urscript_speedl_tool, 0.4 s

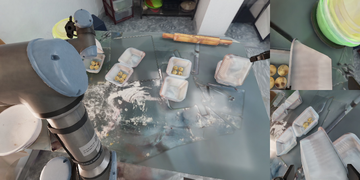R 555 585 500, -74 66 15, 61 55 57, 88. L -332 592 716, -30 80 52, 12 -51 85, 87. Camera 781, -6 86 50, 100 6 0

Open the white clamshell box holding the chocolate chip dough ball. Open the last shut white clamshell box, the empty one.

speedl(in_tool([-0.017, -0.022, 0.008, -0.04, -0.06, -0.26]), a=5) # right
rq_move(1) # right
speedl(in_tool([-0.043, 0.032, 0.002, 0.20, 0.09, 0.11]), a=5) # left
rq_move(1) # left
